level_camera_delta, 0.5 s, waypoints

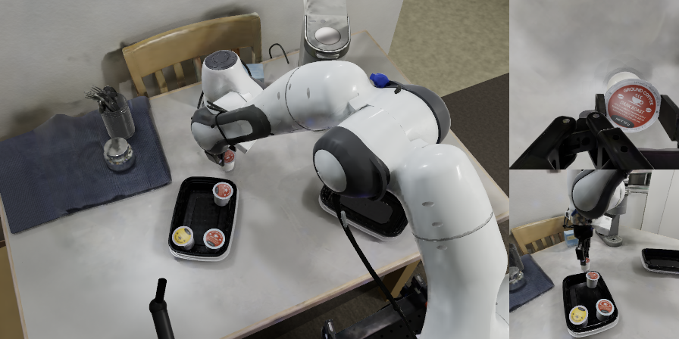R -75 1103 787, -1 100 1, -55 0 -84, 49. Camera 1159, 0 83 56, 100 0 0

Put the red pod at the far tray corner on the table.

R501504499500500500525
